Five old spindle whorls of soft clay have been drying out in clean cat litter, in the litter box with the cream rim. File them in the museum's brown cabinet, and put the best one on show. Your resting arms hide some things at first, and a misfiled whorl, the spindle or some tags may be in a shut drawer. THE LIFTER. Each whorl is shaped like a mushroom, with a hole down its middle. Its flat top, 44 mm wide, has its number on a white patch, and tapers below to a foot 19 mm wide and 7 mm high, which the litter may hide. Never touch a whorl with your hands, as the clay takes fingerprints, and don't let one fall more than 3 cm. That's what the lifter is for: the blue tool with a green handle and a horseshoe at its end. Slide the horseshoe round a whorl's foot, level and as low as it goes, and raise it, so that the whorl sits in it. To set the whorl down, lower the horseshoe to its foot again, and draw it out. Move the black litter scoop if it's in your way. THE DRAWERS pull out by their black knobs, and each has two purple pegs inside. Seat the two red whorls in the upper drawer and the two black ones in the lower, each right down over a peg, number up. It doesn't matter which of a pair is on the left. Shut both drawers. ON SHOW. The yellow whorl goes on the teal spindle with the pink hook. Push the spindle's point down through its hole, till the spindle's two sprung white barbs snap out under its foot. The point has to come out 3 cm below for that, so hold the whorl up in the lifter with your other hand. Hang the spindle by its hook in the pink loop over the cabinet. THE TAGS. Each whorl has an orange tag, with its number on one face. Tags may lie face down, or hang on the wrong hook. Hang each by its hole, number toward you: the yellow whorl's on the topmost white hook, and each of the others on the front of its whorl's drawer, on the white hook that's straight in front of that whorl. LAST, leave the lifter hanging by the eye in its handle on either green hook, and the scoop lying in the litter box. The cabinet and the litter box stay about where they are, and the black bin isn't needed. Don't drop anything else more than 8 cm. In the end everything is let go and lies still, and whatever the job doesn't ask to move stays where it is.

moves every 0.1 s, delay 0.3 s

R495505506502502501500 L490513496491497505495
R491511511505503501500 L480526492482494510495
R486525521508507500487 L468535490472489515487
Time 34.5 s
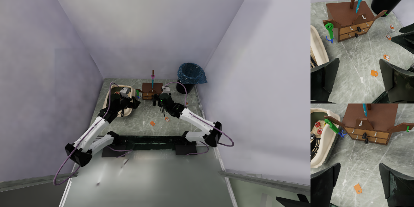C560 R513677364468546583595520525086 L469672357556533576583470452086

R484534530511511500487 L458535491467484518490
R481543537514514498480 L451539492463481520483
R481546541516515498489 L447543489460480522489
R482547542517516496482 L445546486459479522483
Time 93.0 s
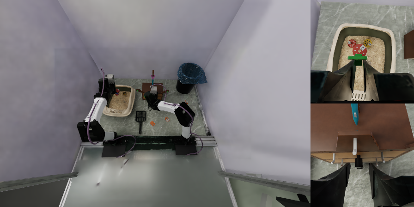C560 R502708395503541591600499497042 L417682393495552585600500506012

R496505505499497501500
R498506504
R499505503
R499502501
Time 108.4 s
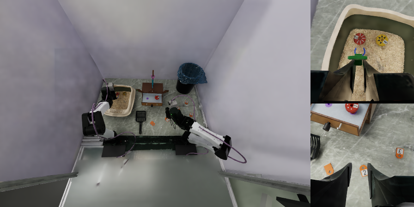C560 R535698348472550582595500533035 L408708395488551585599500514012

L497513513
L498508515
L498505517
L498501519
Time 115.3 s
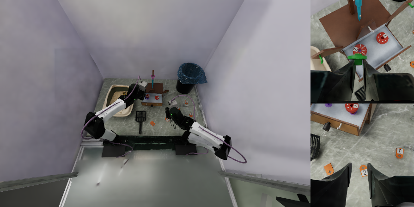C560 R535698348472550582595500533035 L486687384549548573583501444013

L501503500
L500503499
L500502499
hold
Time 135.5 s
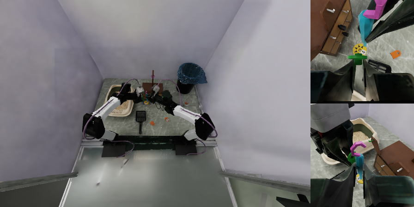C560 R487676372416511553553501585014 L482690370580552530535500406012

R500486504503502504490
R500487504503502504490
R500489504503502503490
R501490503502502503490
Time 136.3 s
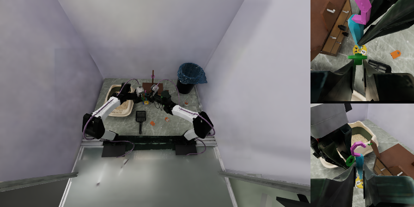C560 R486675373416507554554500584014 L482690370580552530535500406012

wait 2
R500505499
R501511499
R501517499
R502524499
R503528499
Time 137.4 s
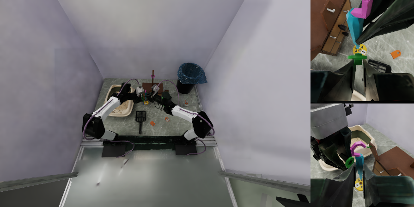C560 R486675374416503555555500584014 L482690370580552530535500407012

R502527499497500497490
R501529499497500497490
R500526498498500497490
R500522499
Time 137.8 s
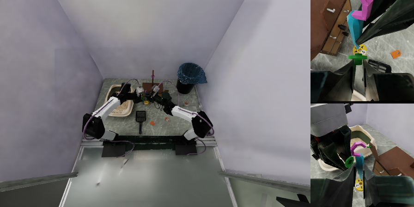C560 R486676373416503555555500584014 L482690370580552530535500407012

R501520499
R501523499
R502526499
R501530499
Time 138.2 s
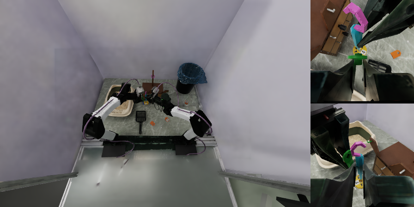C560 R486680374417504555555500583014 L482690370580552530535500407012

R501530499
R501530499
R502530499
R502529499
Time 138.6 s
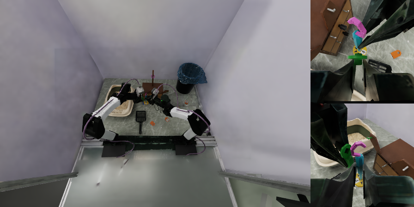C560 R486686374417504555555500583014 L482690370579553531536500407012

R502528498 L502499499
R502530498498500497490 L502499498
R503531498497500496490 L503499498
R503526498497500496490 L502499498
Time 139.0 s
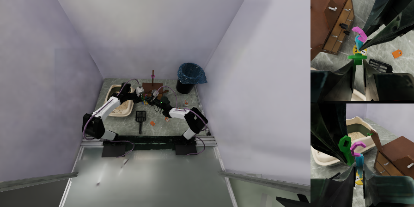C560 R486689374416502555555500584014 L481691370578553532537501407012

R503520497498500497490 L502499498
R502516497498499497490 L502499499
R502515497498499497490 L502499499
R502515498498499497490 L502499499
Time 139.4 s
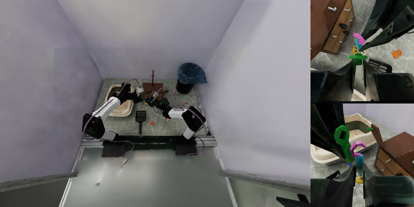C560 R486693374416503555555500584014 L481691370579553531536501407012

R502515497498499497490 L501499499
R502515497498499497490
R502513497498499497490
R501502498499500497490
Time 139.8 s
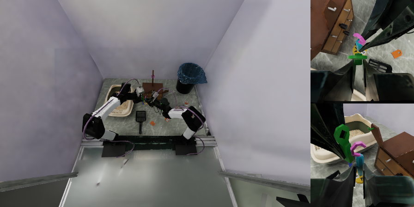C560 R486694374416502555555500584014 L481691370579553531536501407012

R501492499
R501487499
R501482500
R500483500
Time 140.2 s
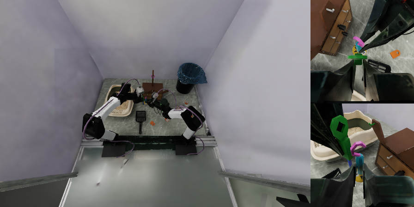C560 R486696373416504555555501584014 L482690370580552530535500406012

R499483501 L499501503
R499484502 L498501503
R498483502 L498501503
R499483502 L498501503
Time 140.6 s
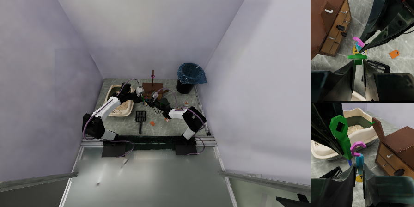C560 R487696373416507554555501584014 L482690369581552529534499406012

R499483502 L498501503
R499484501 L499501503
R499484501503500502490 L498501503
R499488501502500502490 L499501502
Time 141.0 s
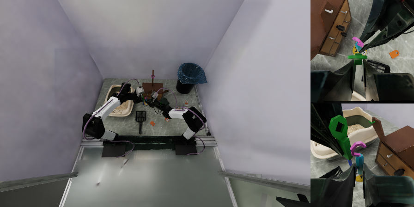C560 R487696373417509554555501584014 L482690369581552529534499406012

R499492502
R499496501
R499498501
hold
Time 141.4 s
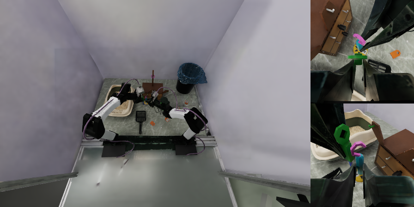C560 R487693373416507554555500584014 L482690370580552530535500406012

hold
R500489500
R500480500
R504470498
R509465495
R521473482498498499490
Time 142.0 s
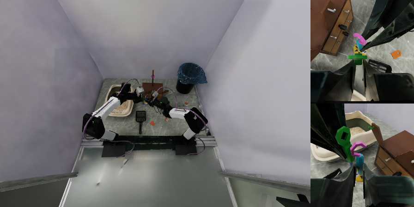C560 R486689373416506554555500584014 L482690370579552531536500407012

R531484472496495497490
R540487478495490496490
R545492487493485495490
R545490509493481493490
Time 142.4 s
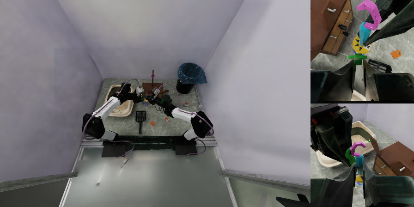C560 R490675370416501554554499584014 L482690370579552531536500407012

R542484524493478493490
R535478540495476494490
R529485549495476495490
R513514554492476494490
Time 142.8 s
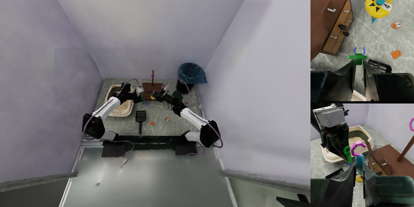C560 R507663374412501548548497588014 L482690370579552531536500407012

R502535555490476495490
R488544542490479496490
R482544531491483497490
R477536513493488498490
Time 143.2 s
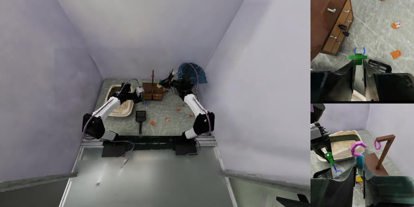C560 R514655395406502533533493594014 L482690370579552531536500407012

R472527503496492499490
R472524498496494499490
R472522497497496500490
R478523502497498500490
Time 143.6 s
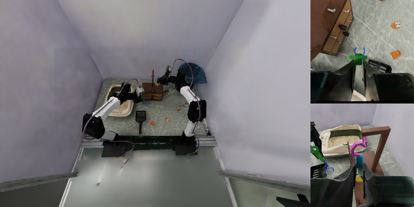C560 R510664405403506522522498597014 L482690370579552531536500407012

R483523505497500499490
R489522505495501499490
R493521504494501499490
R497518504495501499490
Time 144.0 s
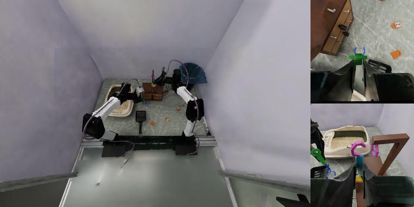C560 R502666402402505517517495598014 L482690370579552531536500407012

R498518504495501499490
R498518504494500499490
R498519503494500499490
R498518503494500499490
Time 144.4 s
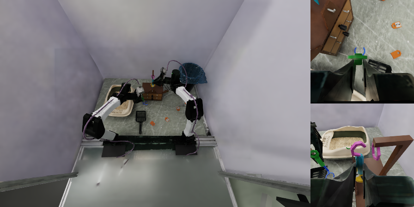C560 R501666403402505518518495598014 L482690370579552531536500407012

R499513501495500499490
R499506499
R499502498
R500502498
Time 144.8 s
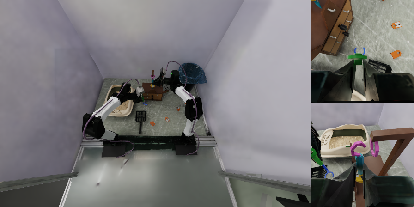C560 R500670404402506518518498598014 L482690370579552531536500407012

R500502498
R500502498
R500502498
R500502499
R501501499
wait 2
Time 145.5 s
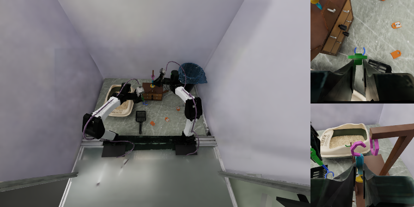C560 R500671404402507518518500598014 L482690370579552531536500407012

hold
hold
hold
R502499504 L493502508500488501490
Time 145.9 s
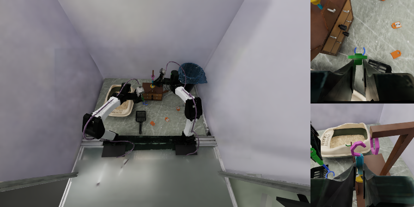C560 R500671404402507518518500598014 L482690370579552531536500407012

R503499508 L487505515500477501490
R502499511501501499490 L480509521500463502490
R501499514 L475508527501453502490
R501498516 L472506532502446501490
R501498517 L469504536504442500490
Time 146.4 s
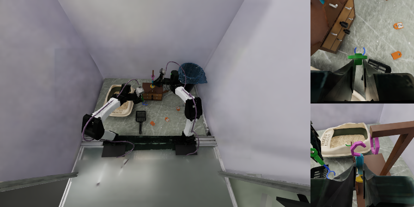C560 R500672404402508518518501598014 L480693370575554539547499412012

R502498514 L467503537505440499490
R502497511503500500490 L466502536505439498490
R503498509 L469503535505443498490
R503499509 L471507534503446499490
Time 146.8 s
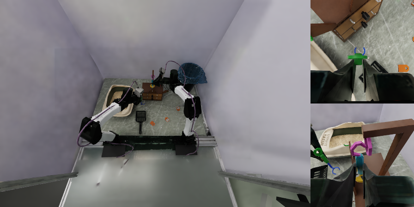C560 R499672406402508517518502598014 L475697376545556570584500446012

R503499508 L474510536502457500490
R503499508 L478504539504468500490
R503499507 L481499535505478500490
R503499505 L486498531506486500490
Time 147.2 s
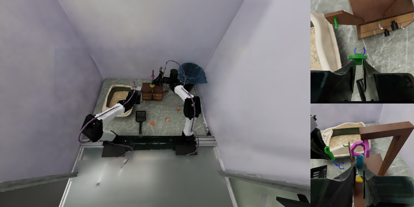C560 R499672407402508517518502598014 L471702382516557580598500481012

R502497503 L488494525506489501490
R502496501 L488492521506491501490
R500496500 L489489517505492501490
R500497499 L489489516505492501490
